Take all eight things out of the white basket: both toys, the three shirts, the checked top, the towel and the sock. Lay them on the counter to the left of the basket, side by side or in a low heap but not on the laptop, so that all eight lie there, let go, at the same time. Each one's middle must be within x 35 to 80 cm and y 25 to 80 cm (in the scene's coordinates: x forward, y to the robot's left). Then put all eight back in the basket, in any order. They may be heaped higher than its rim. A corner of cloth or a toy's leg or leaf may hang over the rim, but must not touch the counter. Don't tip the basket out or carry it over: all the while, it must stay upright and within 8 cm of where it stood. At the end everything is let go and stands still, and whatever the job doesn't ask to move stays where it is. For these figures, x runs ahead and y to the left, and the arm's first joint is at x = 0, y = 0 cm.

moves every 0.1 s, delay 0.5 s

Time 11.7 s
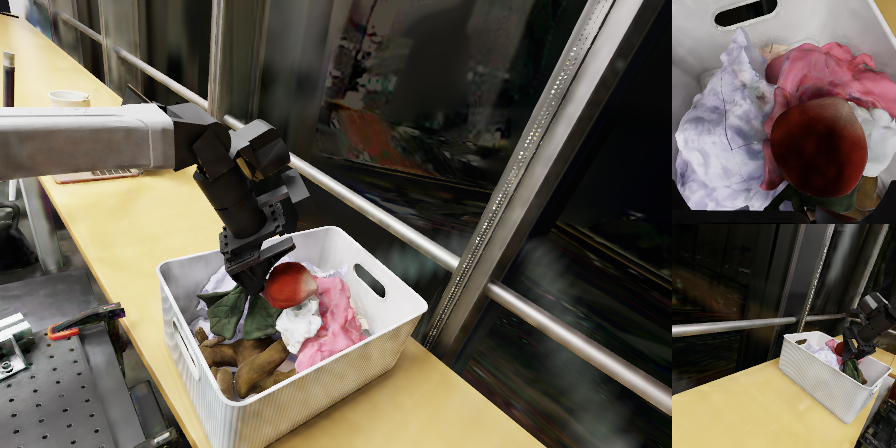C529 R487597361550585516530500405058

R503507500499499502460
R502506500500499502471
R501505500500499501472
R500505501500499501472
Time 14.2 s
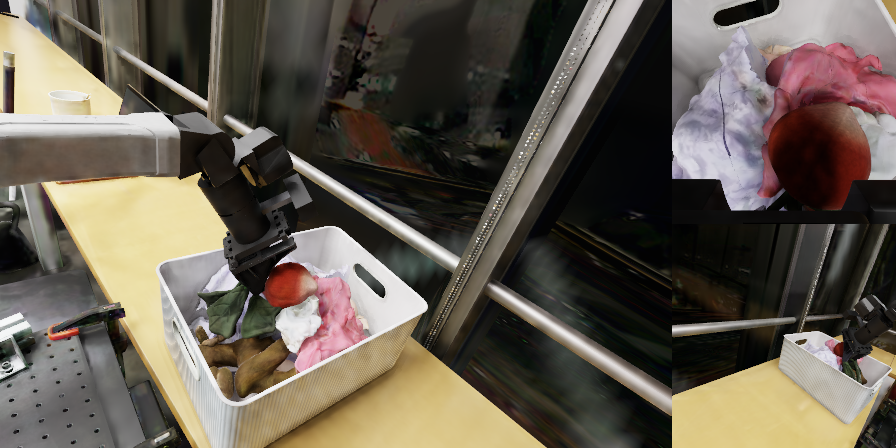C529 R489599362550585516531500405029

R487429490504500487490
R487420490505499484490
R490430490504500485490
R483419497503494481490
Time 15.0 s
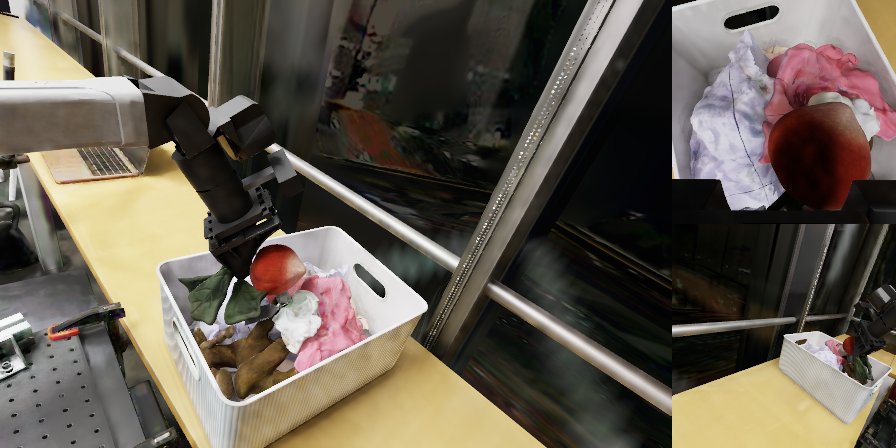C529 R482589358551584517532500405029

R479426515500483477490
R482431512502486480490
R485435515502486479490
R489439517502485478490
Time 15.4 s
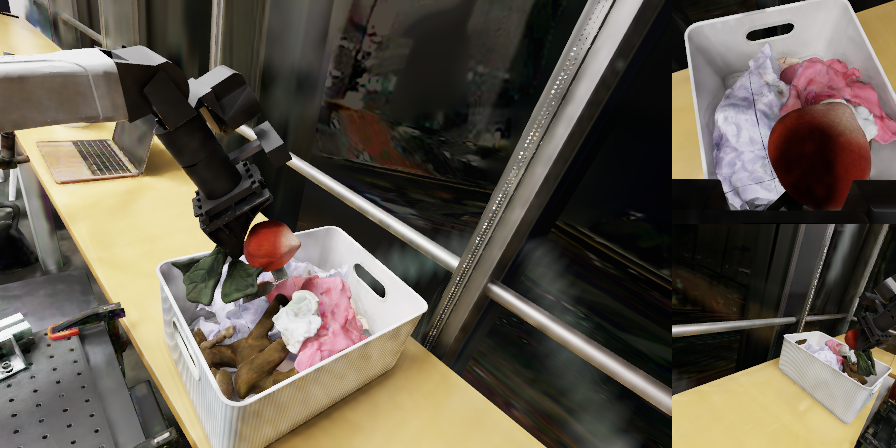C529 R479582361554581521538498408029

R490442523501483477490
R487445530501480477490
R487448534501479477490
R490451535501479476490
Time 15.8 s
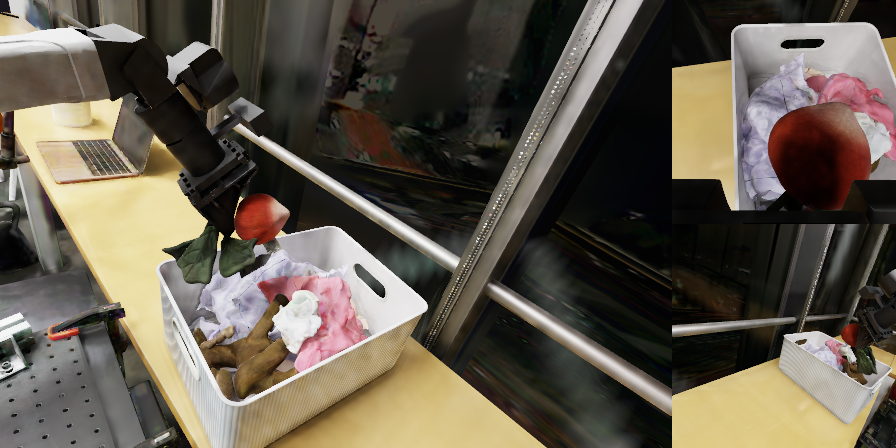C529 R472577369556578527554490417029

R493456536500480476490
R494462537499481477490
R494469537498481478490
R494471537498481478490
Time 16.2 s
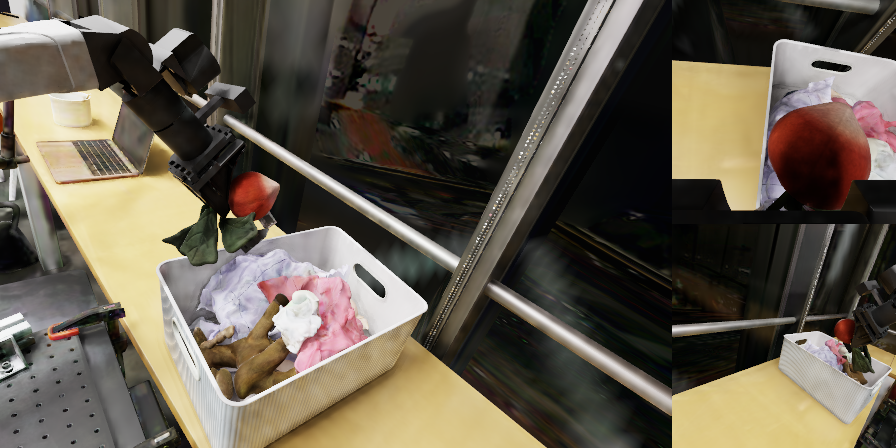C529 R468574377557575534567481429029

R495469537498481477490
R495468537499481477490
R496472538499481477490
R496475537498481477490
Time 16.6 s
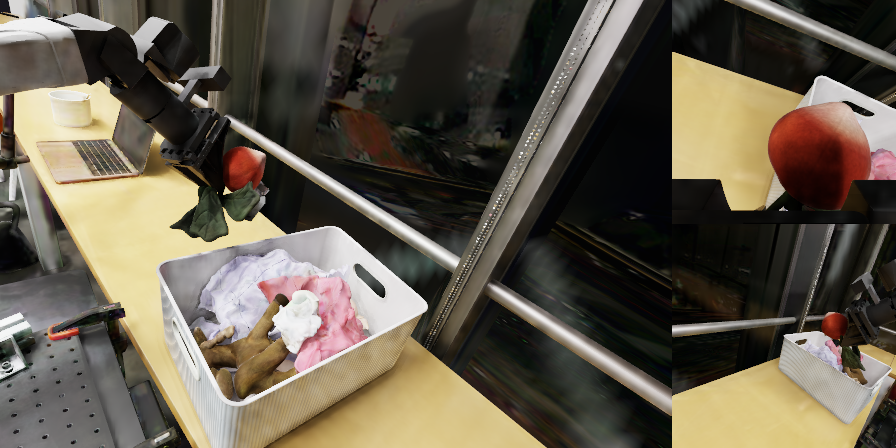C529 R463574391557569546580467450029

R497478537498481477490
R496481537498481478490
R496484538497481478490
R495486539497481478490
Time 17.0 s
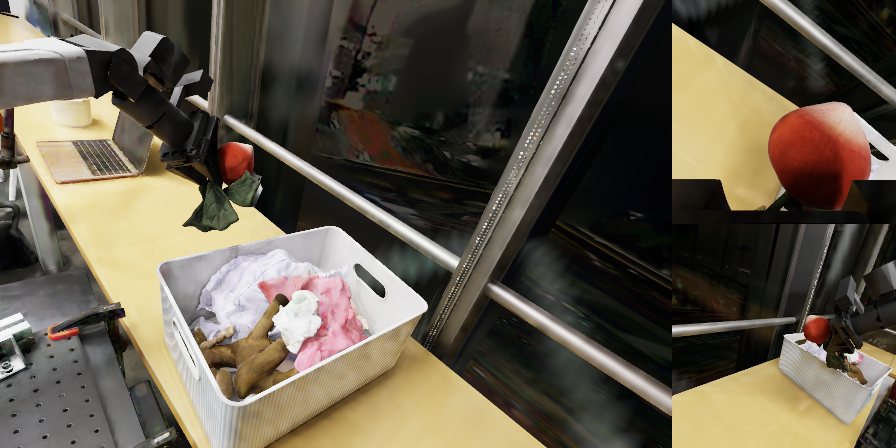C529 R460577402555566552584455469029

R495488539498481478490
R495486539499481478490
R497476530502486482490
R498478529503488483490
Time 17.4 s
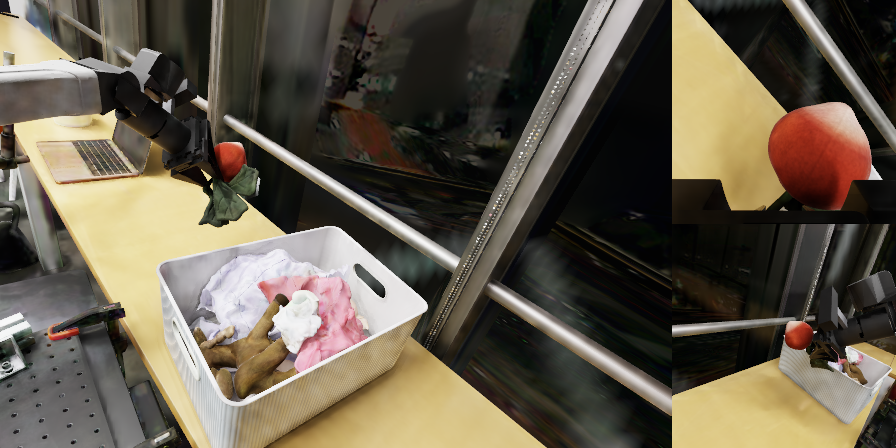C529 R458583413553562558580441491029

R499481530503488484490
R499484532503488484490
R498491532503489485490
R498493532505491486490
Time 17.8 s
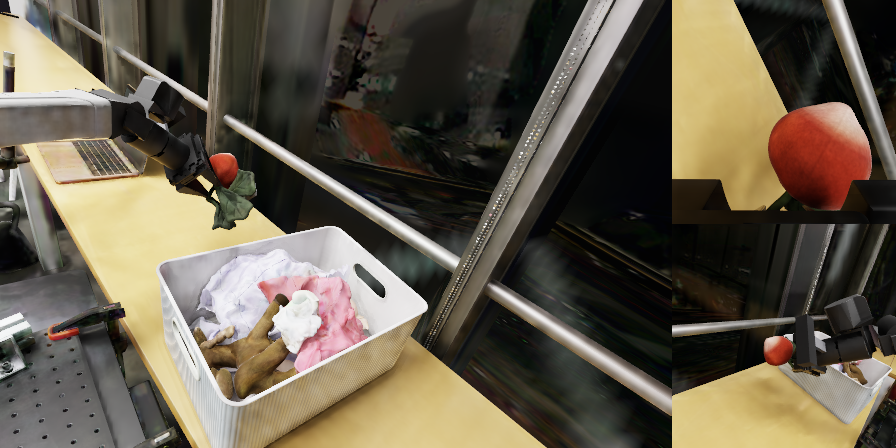C529 R456593424549562561571431512029

R500489532507492486490
R501473526509494488490
R502475523510496490490
R504480523510498492490
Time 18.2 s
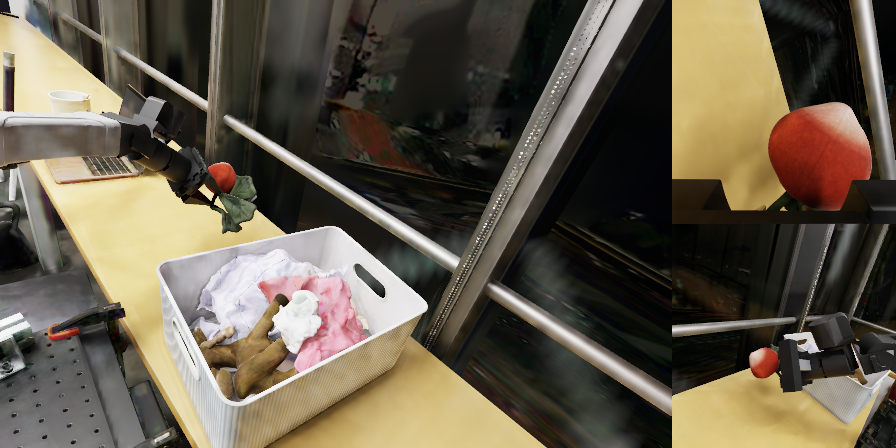C529 R455605431547562563561426527029

R505487524510498492490
R503485520509499493490
R503483518509499494490
R504474519510500494490
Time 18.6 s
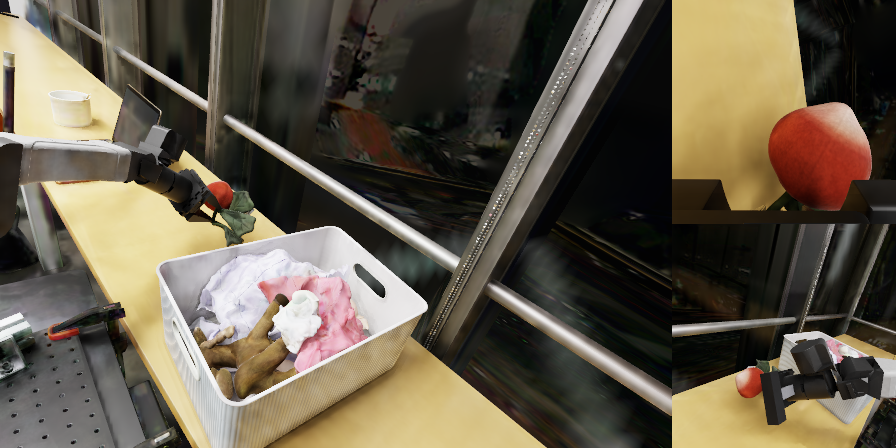C529 R455615436545561564556424533029

R505468521512500493490
R504470520511500494490
R503472516509501495490
R502475513508501496490
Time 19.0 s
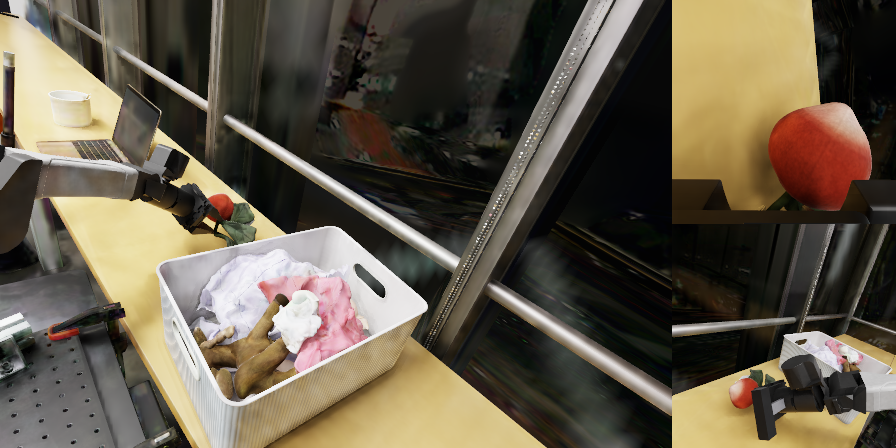C529 R456628438545562565554424536029

R502477512507501496490
R501480510506501497490
R501481510505501497490
R501483509504501498490
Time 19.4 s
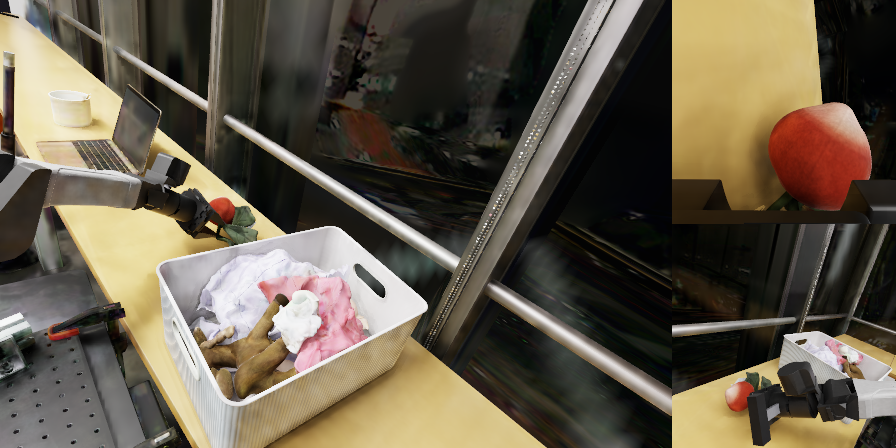C529 R457628441546558568552421533029

R500486508504501498490
R500487507503501499490
R499486505503501499490
R499485504
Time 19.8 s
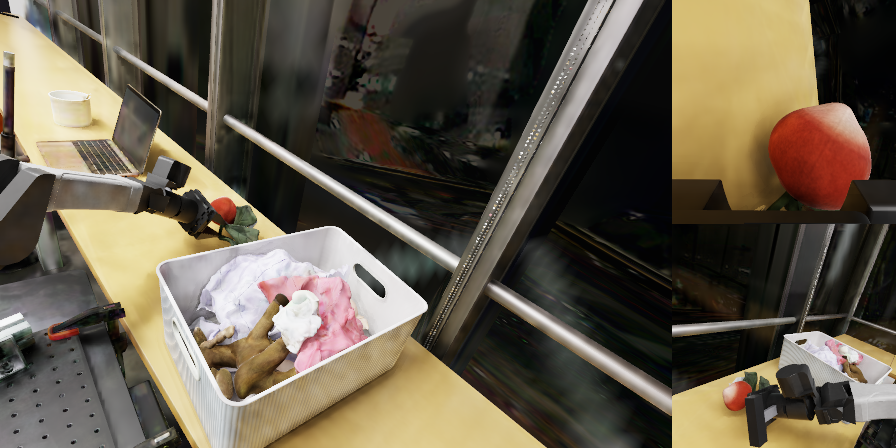C529 R458629443547555569550419531029

R498485503
R498486503
R498486503
R498486503
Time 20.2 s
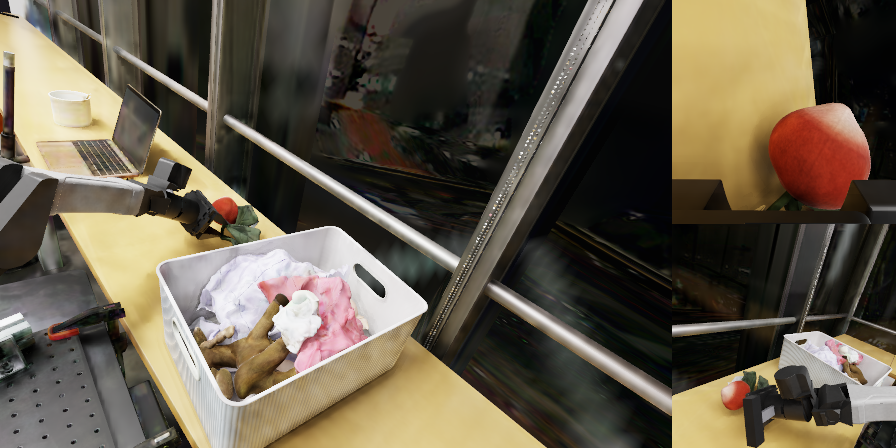C529 R458630445548553570549418529029

R498486503
R498487503
R498489503
R499490503
R500490502
R501491501
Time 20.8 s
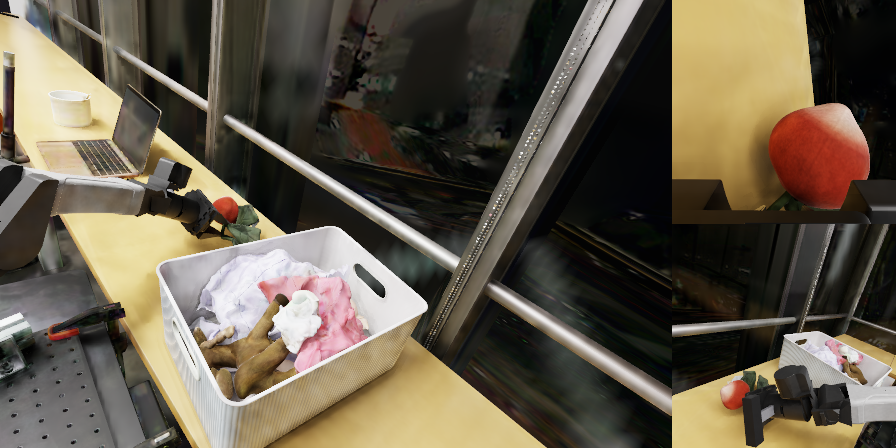C529 R458629445548553570549418529029

R502491501
R502491501
R502491501
R502491501
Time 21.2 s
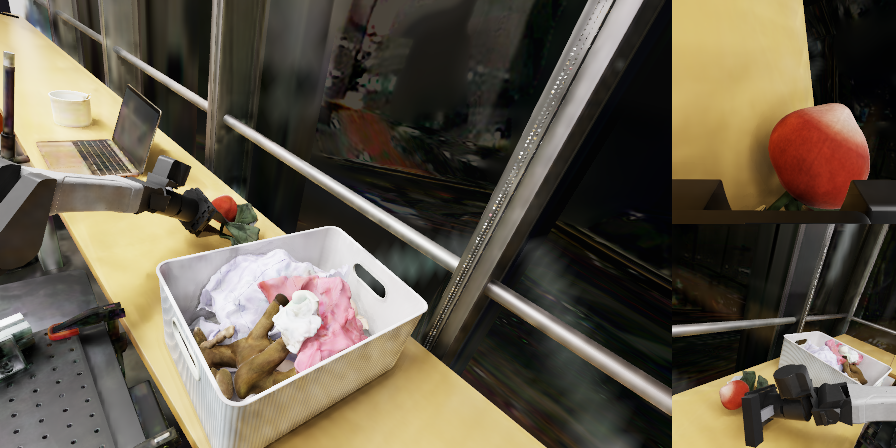C529 R457629445547554570550418529029

R502492501
R502492501
R502492501
R502492501
R502493501
R502492501
R502493501
R502493501
R501493501
R501494501
R501494501
R501495500
R501495500
R501495500
R500496500
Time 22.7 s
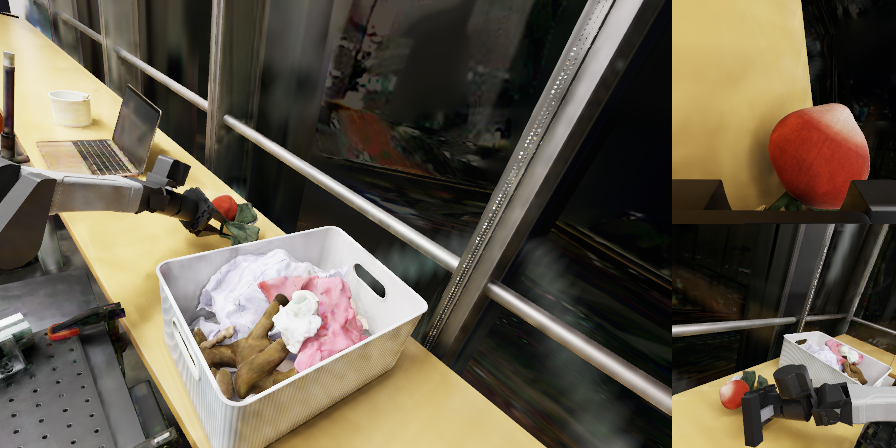C529 R457628445548553570550418528028

R500498500
hold
R500502499
R500503499
R500503499
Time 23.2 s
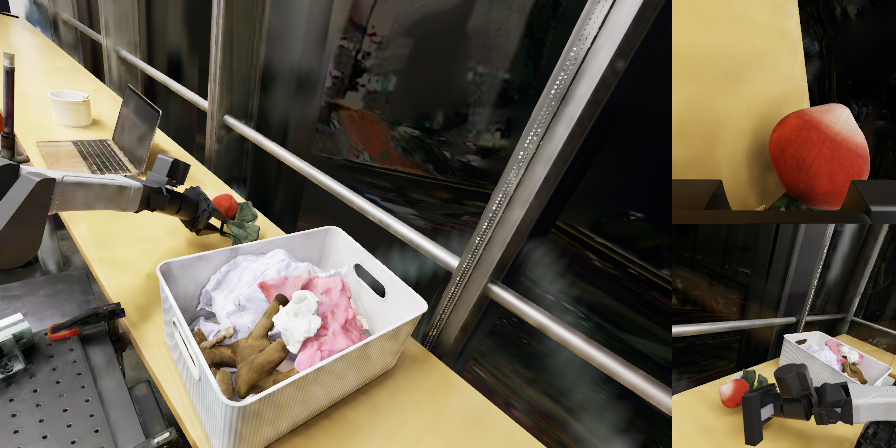C529 R457627445548552571549417527028

R500503499
R500503499
R500503499
R500503499
R500505499
R500508499
R500508499
R500508499
R500508498498500500523
R500508498498500500523
R499508498498500500522
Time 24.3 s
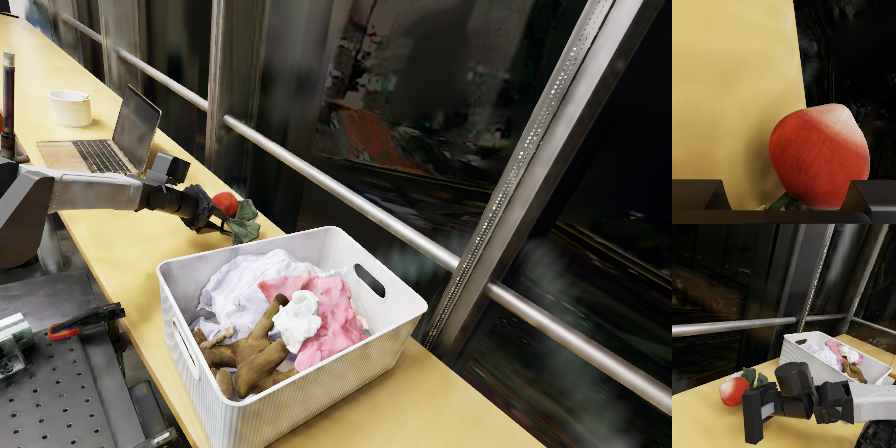C529 R458626446548551571549417527028

R500509498
R499509498
R499509498
R499509498
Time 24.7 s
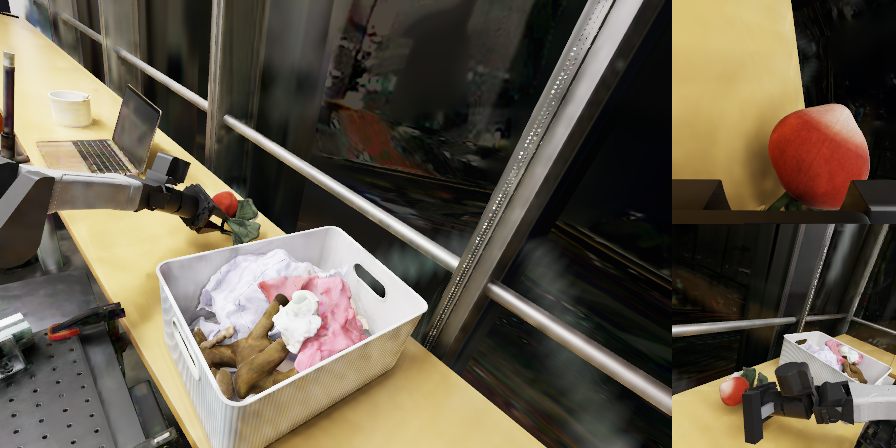C529 R458626446548551571549417526048

R499509498
R492501488
R485494478
R477475468500501502500
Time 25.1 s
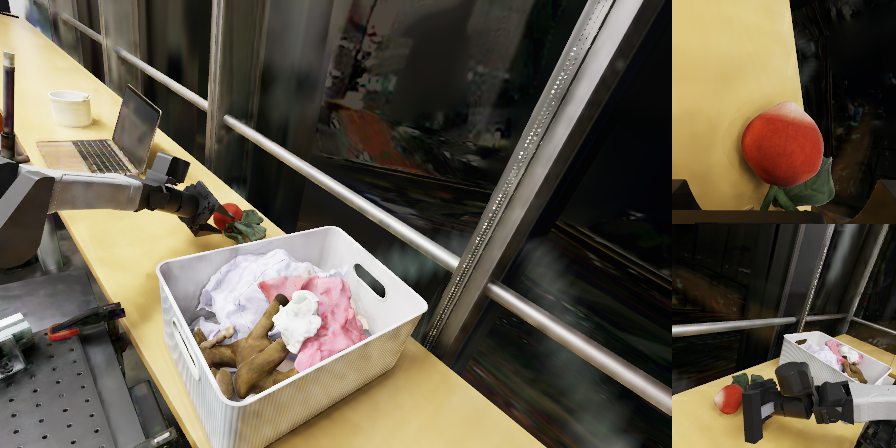C529 R458626446549551571549417526050

R473452469505501502500
R480425485514505504500
R487408499521508508500
R495428508519508507500
R498437504516509511500
R499444500513511514500
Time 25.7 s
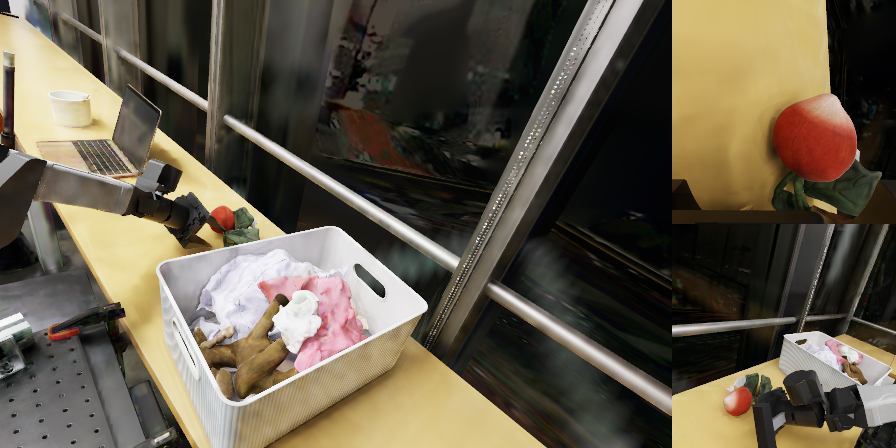C529 R453630435547559566551421534050

R502448490511513518500
R506443482512514520500
R512450470512516521500
R520457460511517522500
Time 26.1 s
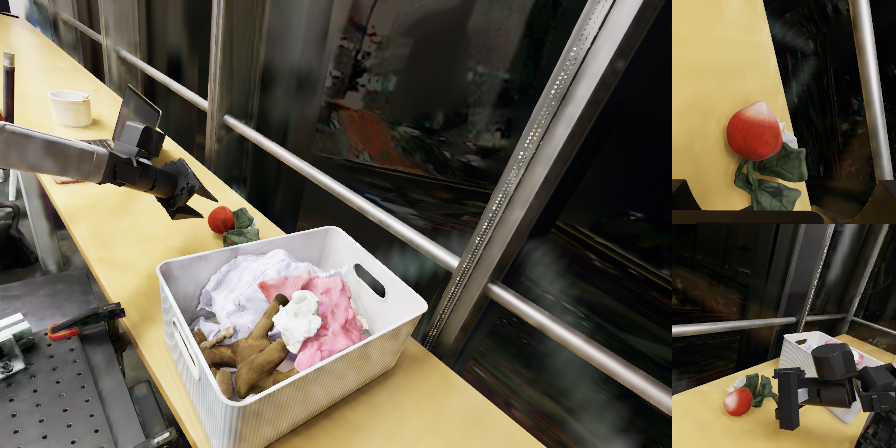C529 R450604434549547573555418516050

R524472455509517521500
R523484456508516520500
R515493463506513517500
R511502464504511517500
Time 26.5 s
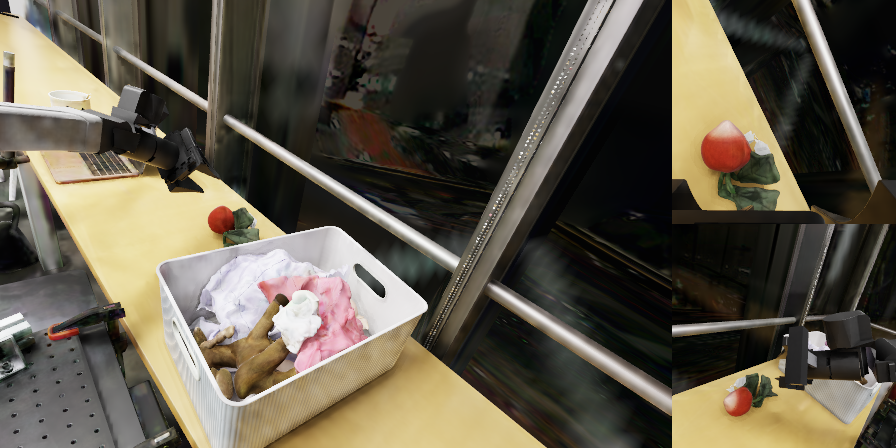C529 R450591433550547573567426502050

R512507464504511517500
R512509464504510516500
R516506461504512516500
R518502460505513515500
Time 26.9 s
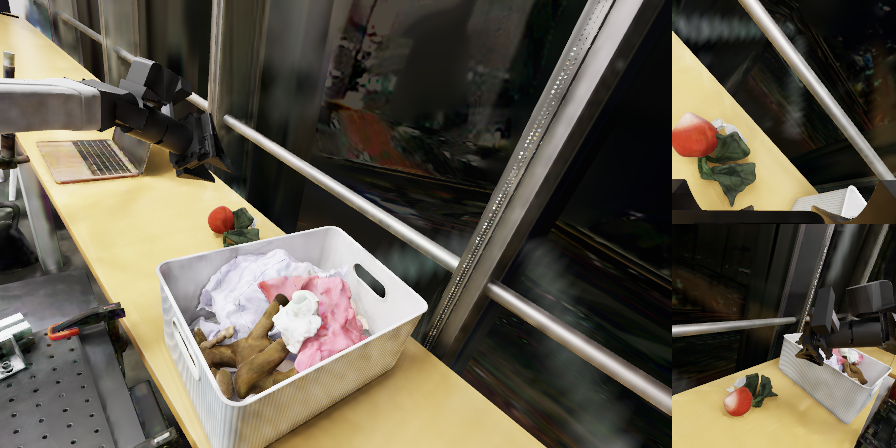C529 R460580420556548568576437481050

R515499463506512514500
R514500462506512514500
R513502462507512514500
R512502466506512514500
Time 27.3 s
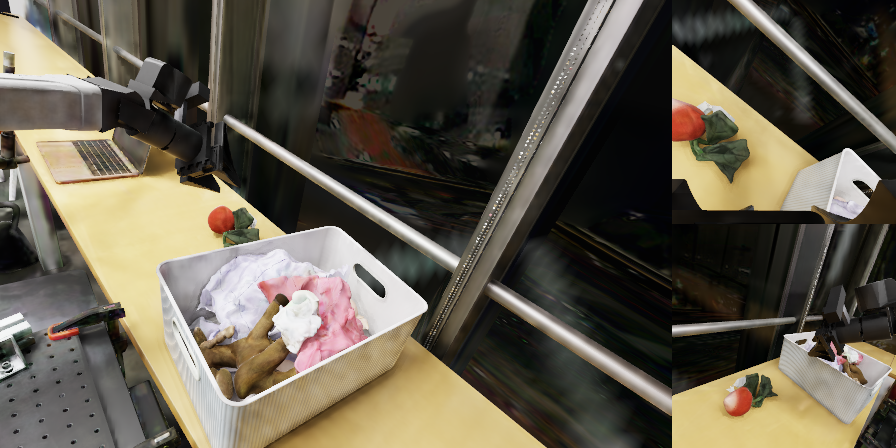C529 R467582407558554561580449468050

R513503465506513514500
R514503465507513514500
R512501467507512513500
R512500465507513513505
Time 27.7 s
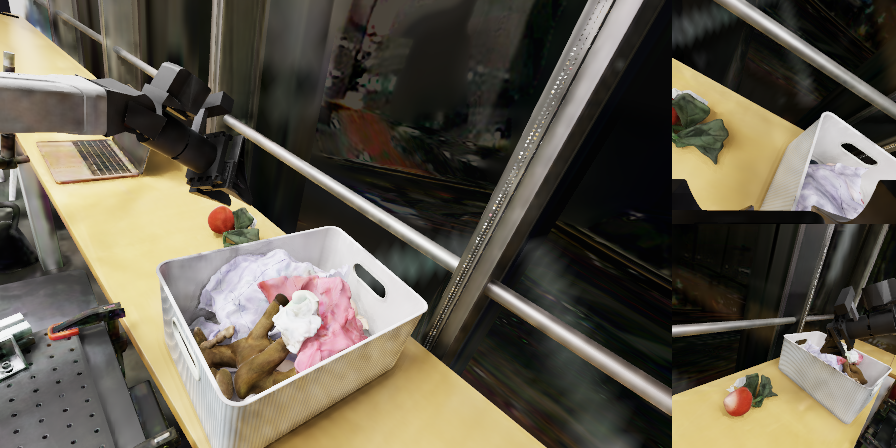C529 R475582394561557555579459454050

R512499464508514513505
R510500468507513512500
R511501467507513512500
R512500466508514512500
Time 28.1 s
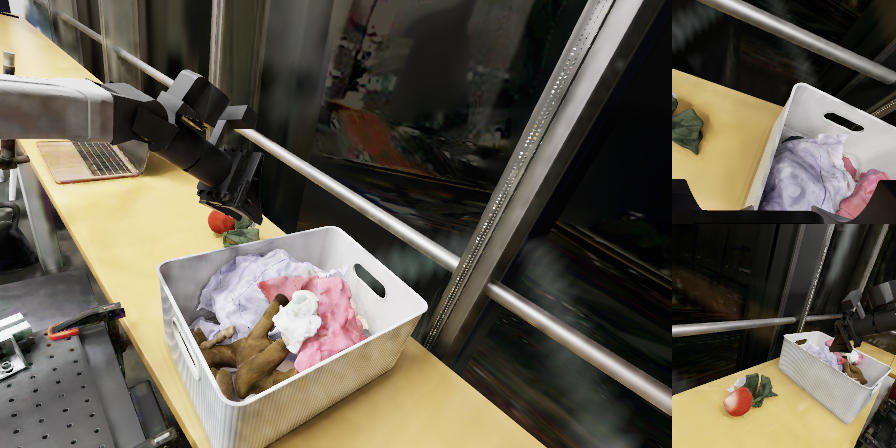C529 R481583384563561549576468443050

R510498470508513511500
R511496471508513510500
R510493475508512509500
R509492479508511507500
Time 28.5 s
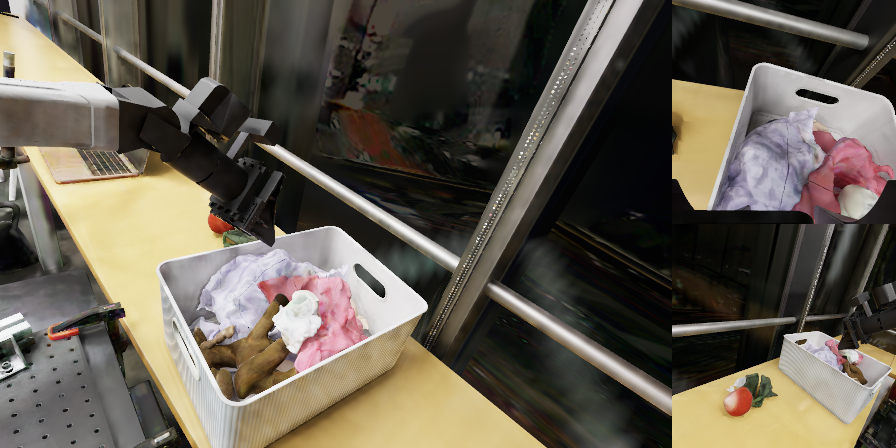C529 R489584371565564541567478429055

R508493484508509507500
R506497487507508507500
R504498491506506506500
R504499494505505505500
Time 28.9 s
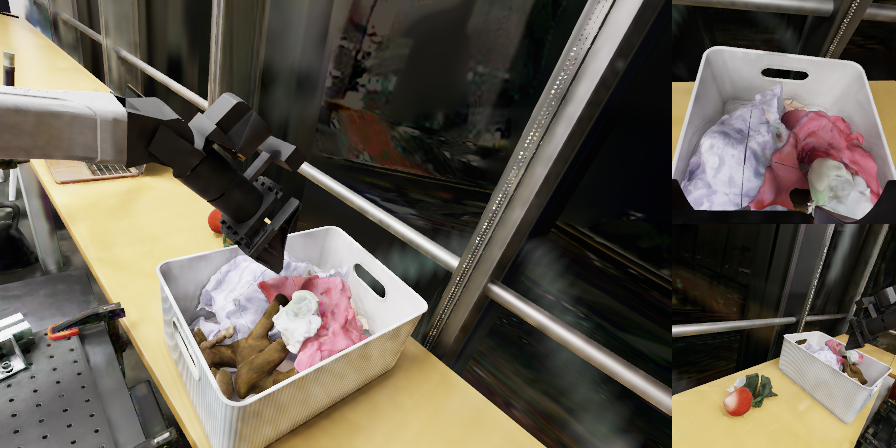C529 R494586361564568535558486420055

R503502495505504506500
R503502496504504506500
R504502495504504505500
R504505495504504505500
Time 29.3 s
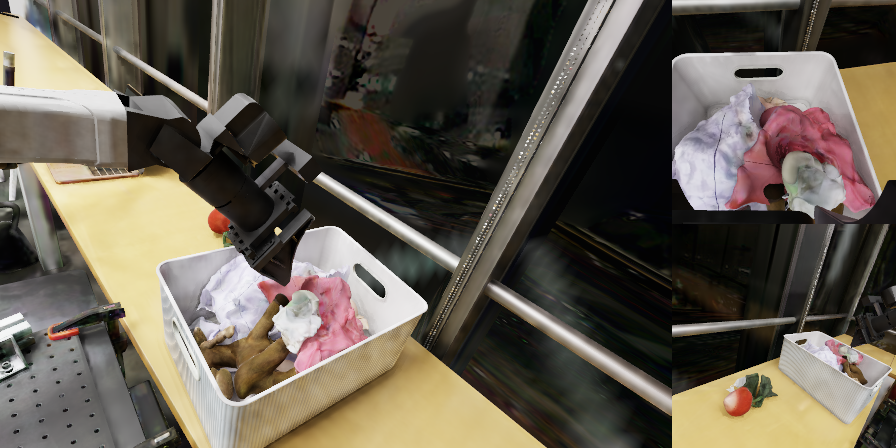C529 R498583353566569531549492413055

R503508497503503506500
R502509499503502506500
R501508502502501505500
R500509504502500505500
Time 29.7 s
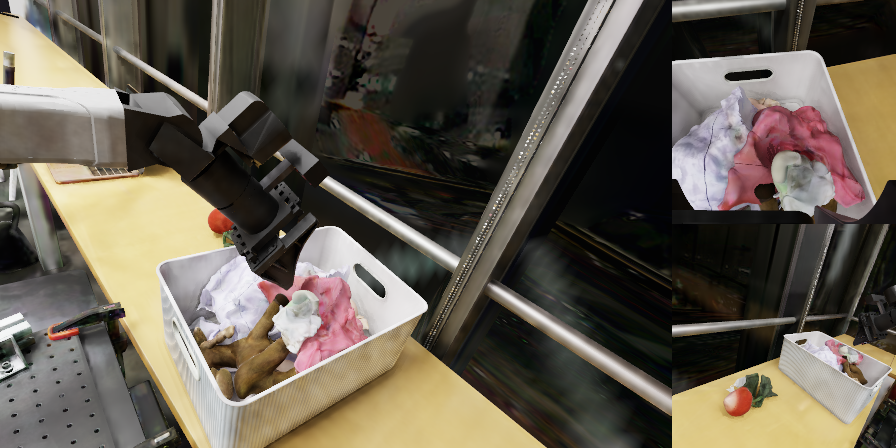C529 R499582351566569530546495411055

R500509504502500505500
R500509504502500505500
R501509504502500504500
R501508503502500504500
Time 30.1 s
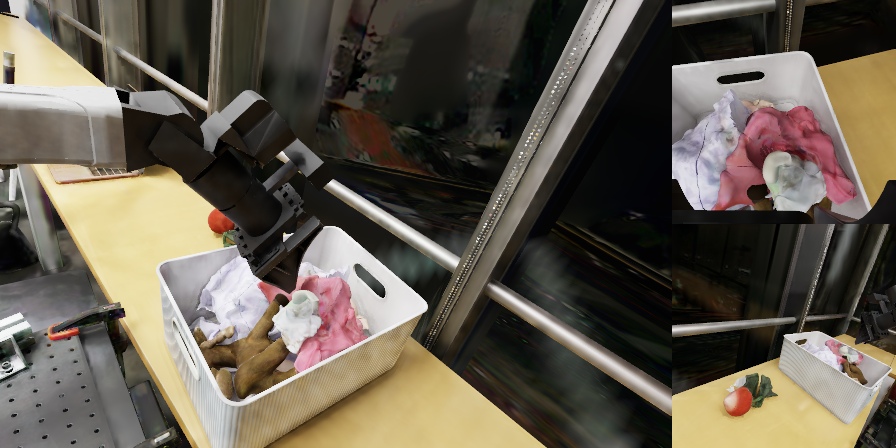C529 R500582349566569529544496410055

R500507501501501503500
R500503500
hold
R500498501
R500498500
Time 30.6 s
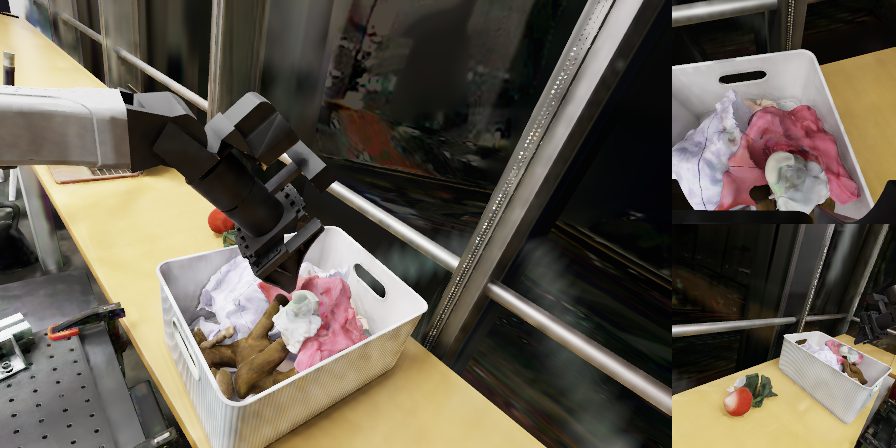C529 R500583350565570530544498410055

R500498500
R501498500
R500498500
hold
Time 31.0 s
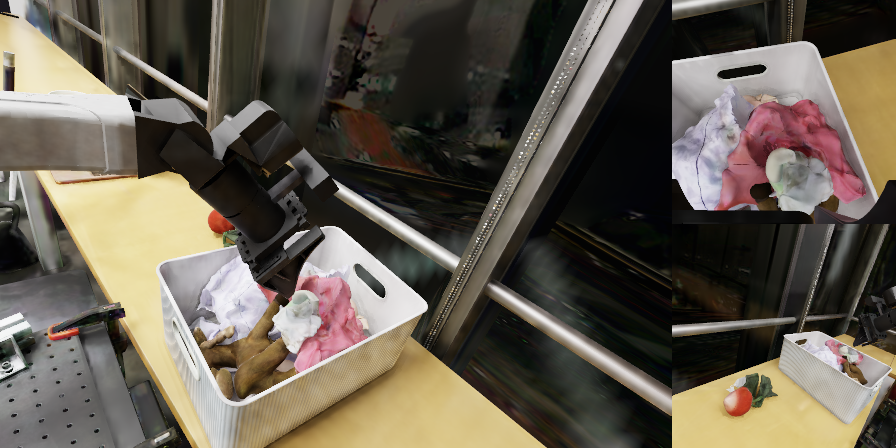C529 R500584350563572530543500410055

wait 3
R510506506
R520515512
R525526515
R523535514
R518536510
R513522507
R510516506
R508513505
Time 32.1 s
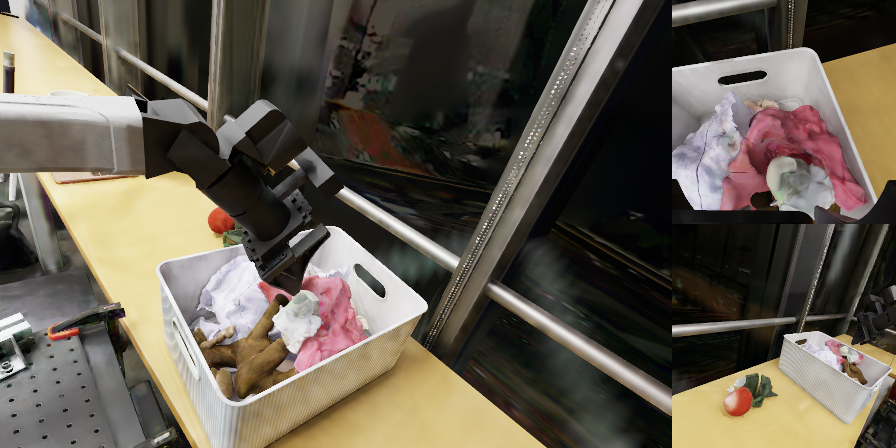C529 R503585352564570531543500410055

R507517504
R505521502
R503521502
R503520502
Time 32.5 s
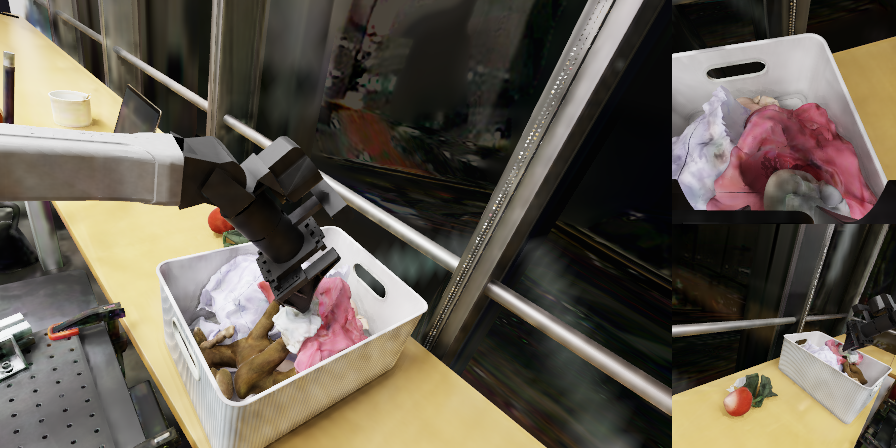C529 R507594354562573530543500410055

R503521501
R502522501
R502520501
R502517501
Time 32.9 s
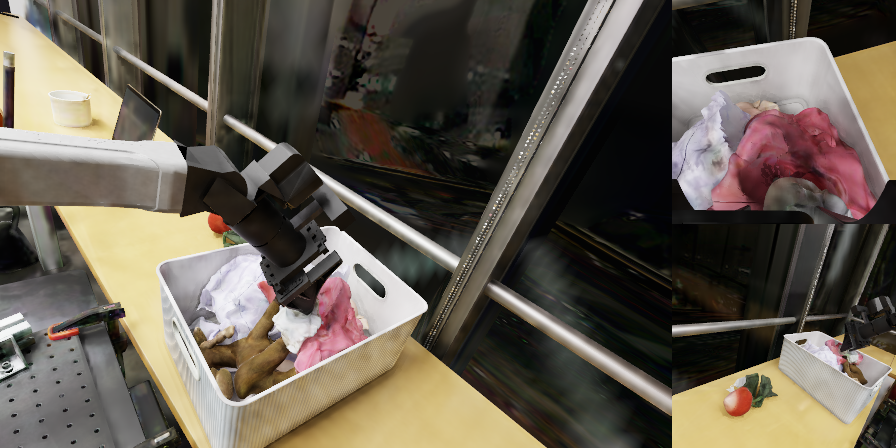C529 R509596355564571531543500410055

R502515501
R501514500499499501460
R501515500499499501460
R500515500498499502460
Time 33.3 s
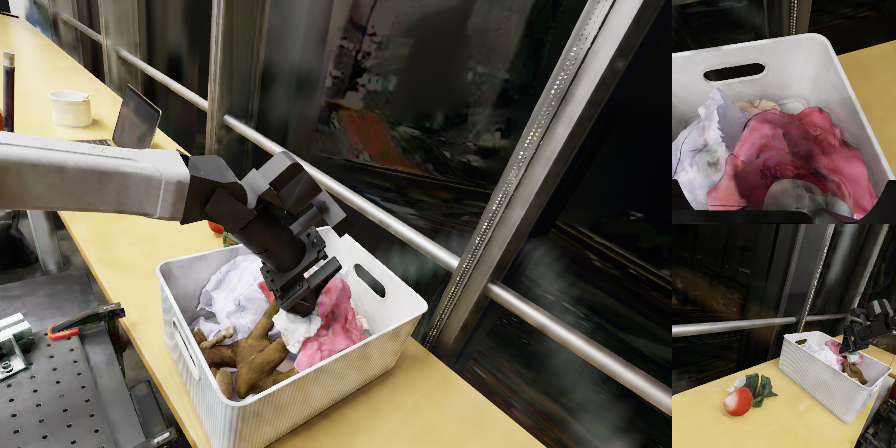C529 R509599355564571531543500410055

R500515499498500502481
R500513499
R499512499
R498511499
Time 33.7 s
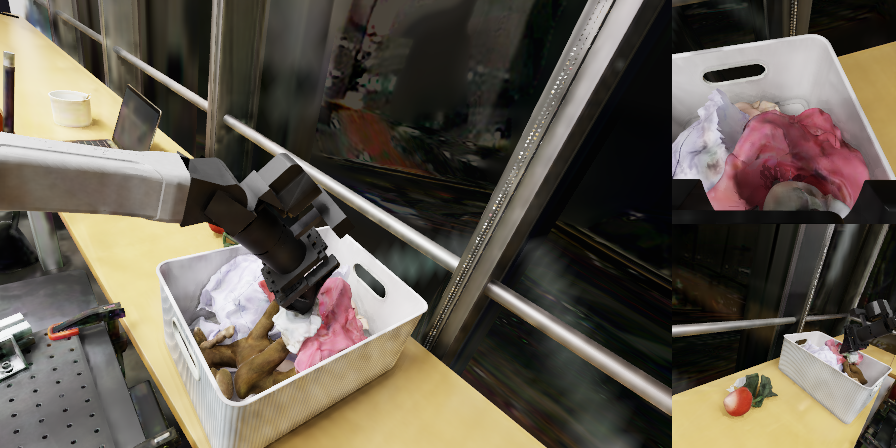C529 R509599356564570531543501410030

R498510498
R497510498498500502498
R497509498498500502498
R496508497498500503498
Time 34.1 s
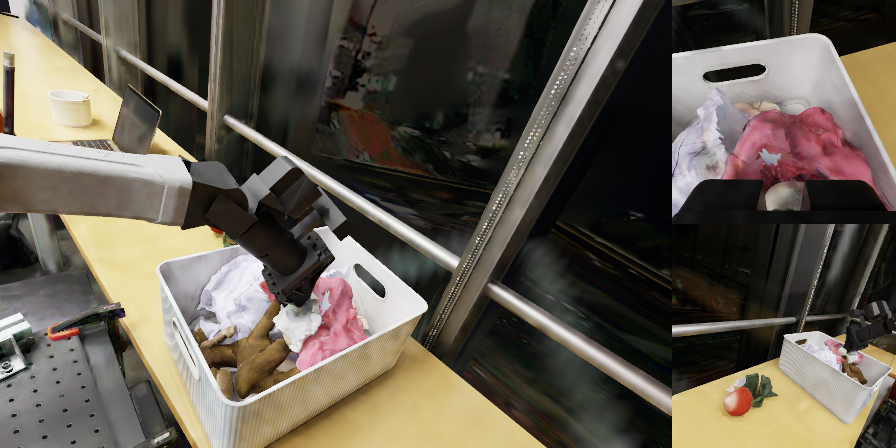C529 R510600356565570532543501410003

R496508497498500503498
R496507497498500503498
R496507497498500503498
R496507497498500503498
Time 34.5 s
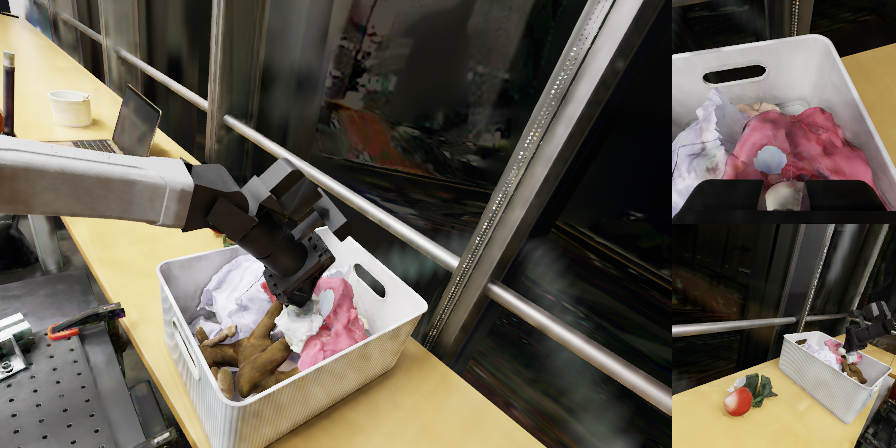C529 R510600356565569532543501410003

R496507497498500503498
R496507497498500503498
R496507497498500503498
R496507497498500503498
R496506498
R497505498
R497503498
R497502498
R498501499
R499501499
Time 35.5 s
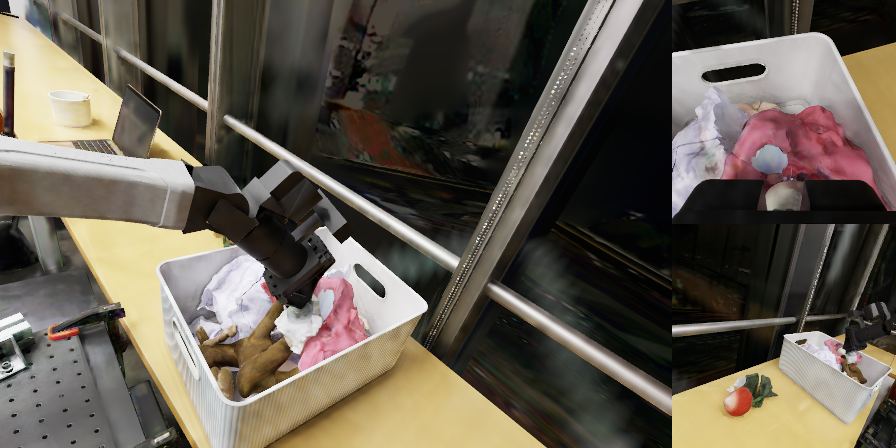C529 R510601356564570532543501410003

hold
hold
hold
R496486498
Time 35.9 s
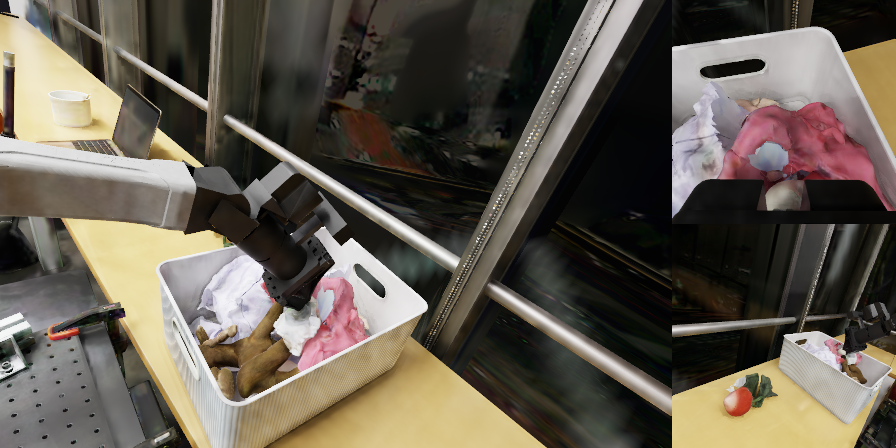C529 R510602356564571531543501410003

R491473495
R485453491501500498498
R481433489503500496498
R476413492504499493498
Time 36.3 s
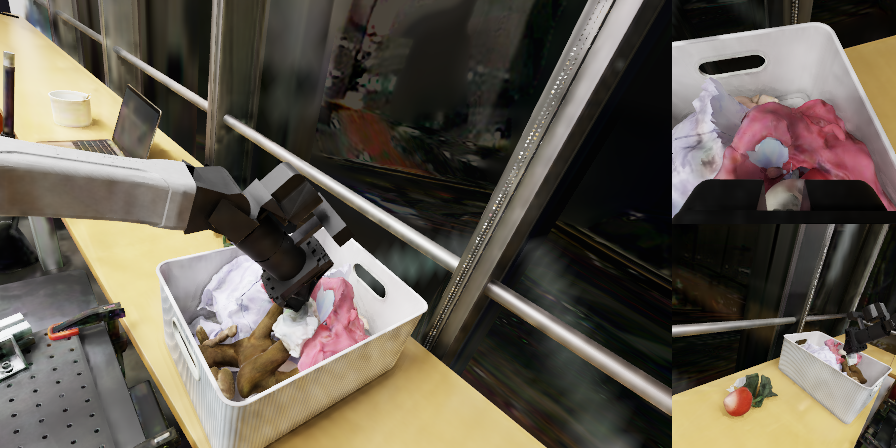C529 R509602356563572531543500410003

R483415497506499490498
R494419502509499486498
R492409505510498484498
R498416509511498482498
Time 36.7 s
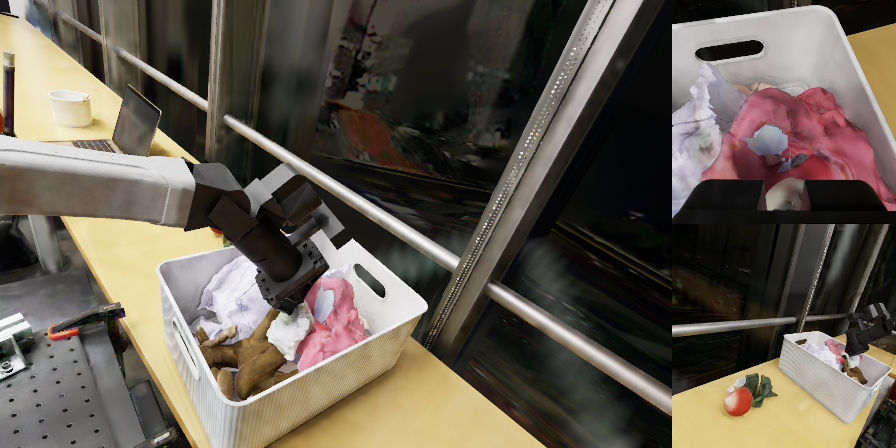C529 R506603353558576528544500410003

R503419512512498481498
R508427514513498480498
R496418525514494479498
R498419526514495479498
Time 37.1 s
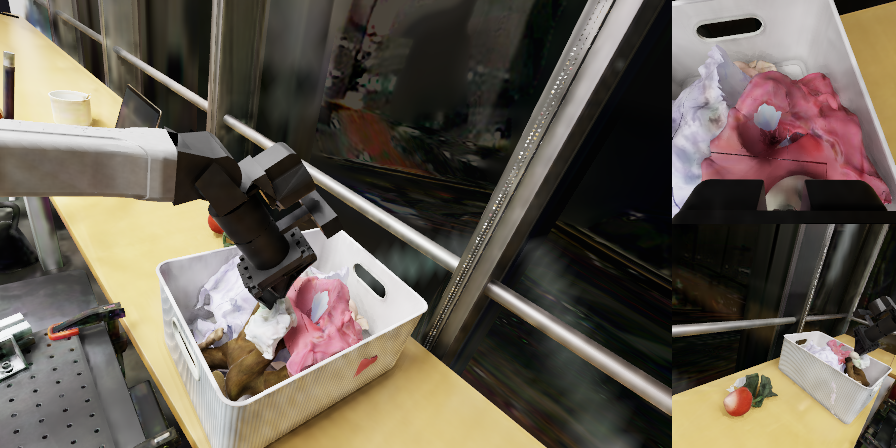C529 R498597349552582524544498410003

R501419526515495478498
R508421521516497478498
R514426515516499478498
R515428514516499479498
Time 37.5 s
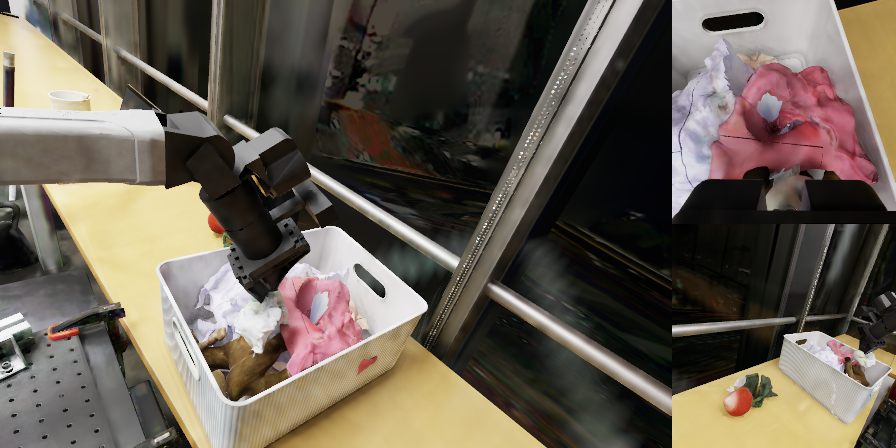C529 R495594347549584522545498411003

R515429514516499479498
R500418524516495479498
R499428522514495481498
R490444530512492484498
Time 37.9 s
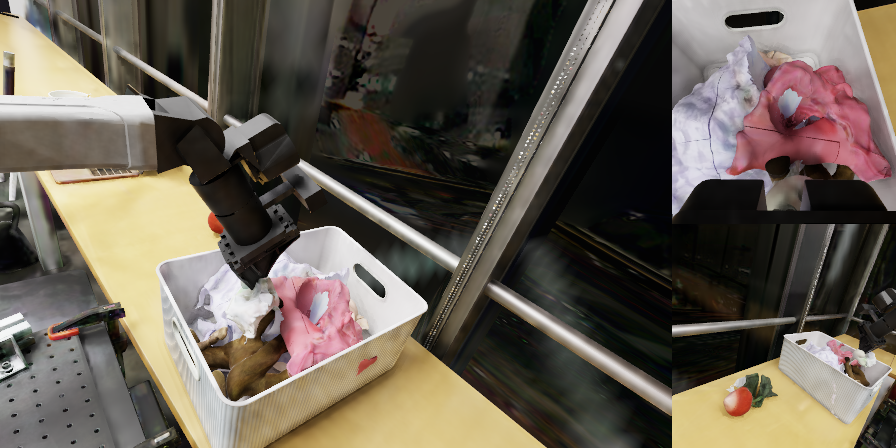C529 R491591351548584524549497413003

R482466537508490489498
R478481543506488492498
R486489534505491494498
R487490533506491494498
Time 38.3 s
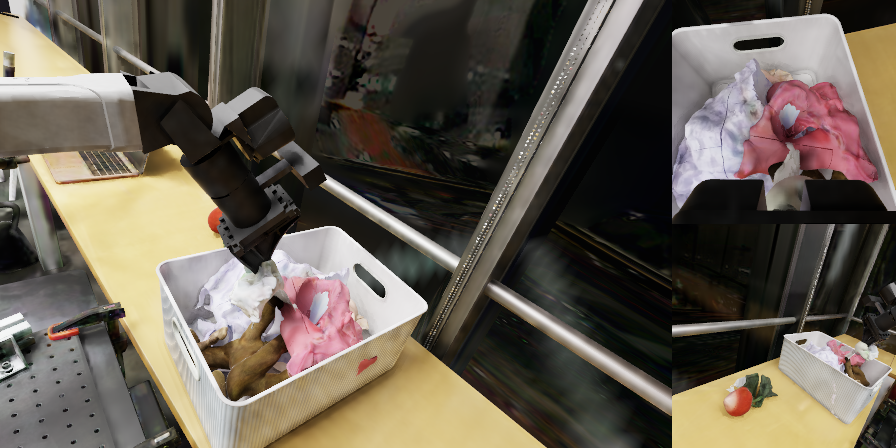C529 R491577353557576531550499413003

R487488534506490494498
R483487539507489493498
R488486534507491493498
R486486537508490493498
